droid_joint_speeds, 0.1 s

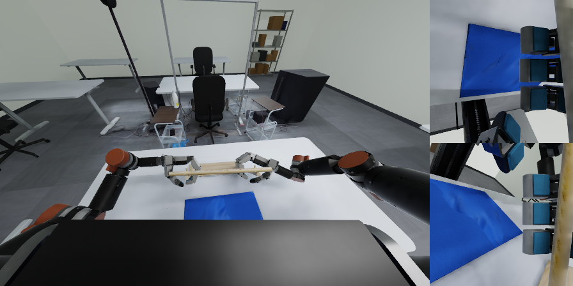R joints -37 74 133 35 -112 -91 73, 411 -155 180, -69 50 -52, -64 -76 11, 12, tips -98 -72 131, -87 -92 122, -61 -107 117, -36 -124 114. L joints 42 80 108 69 77 73 17, 383 126 183, -75 -16 -64, 47 -81 -35, 11, tips -99 73 130, -86 94 121, -59 106 116, -32 119 108. Torso joints 513. Base. Head 0 43. Camera 122 -2 707, 72 0 -70, 0 -100 0

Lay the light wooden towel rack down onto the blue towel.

[0.08, 0.03, -0.12, -0.03, -0.16, -0.05, -0.20, 0.91, 0.000, 0.000, 0.000, 0.000, 0.000, 0.000, 0.000, 0.000, 0.000, 0.000, 0.000, 0.000, 0.15, -0.03, 0.02, 0.32, 0.10, -0.06, 0.06, 0.92, 0.000, 0.000, 0.000, 0.000, 0.000, 0.000, 0.000, 0.000, 0.000, 0.000, 0.000, 0.000, 0.000, 0.000, 0.000, 0.00, 0.00, 0.00]
